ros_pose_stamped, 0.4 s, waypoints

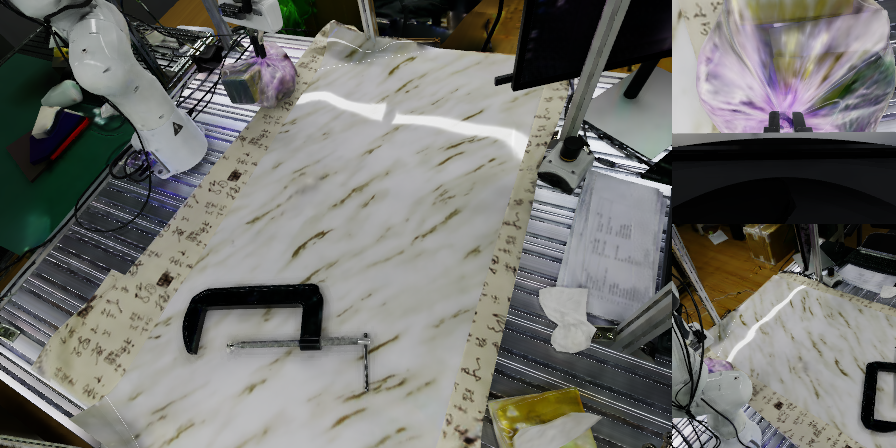R 314 -107 114, -16 0 -99, 17 98 -3, 8. Camera -424 -864 772, 40 39 -83, 44 -88 -20
pose: {position: {x: 0.3141, y: -0.1070, z: 0.1145}, orientation: {x: -0.088, y: -0.993, z: 0.007, w: 0.081}}
gripper: {position: 0.0080}

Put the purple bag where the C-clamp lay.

pose: {position: {x: 0.3269, y: -0.1063, z: 0.1059}, orientation: {x: -0.087, y: -0.994, z: -0.006, w: 0.071}}
gripper: {position: 0.0000}
